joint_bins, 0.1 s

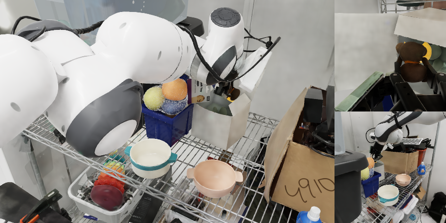R joints -18 70 26 -50 -16 148 -98, 912 -47 179, 52 14 -84, -85 -1 -53, 39. Camera 84 -394 672, 68 48 -55, 58 -81 0

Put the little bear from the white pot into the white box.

130 130 124 130 126 129 132 2
